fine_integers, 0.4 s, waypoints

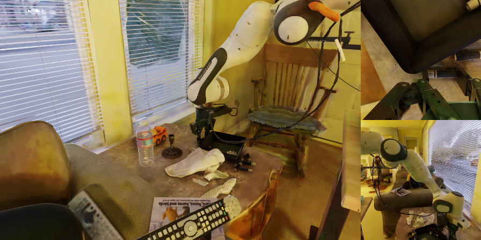R 673 -87 11, 0 0 -100, 40 92 0, 44. Camera 203 788 544, 52 -75 -40, -83 -56 -1
67256,-8667,1109,6355,30747,-2,4389

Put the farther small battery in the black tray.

67290,-8730,5618,6382,30829,1,339
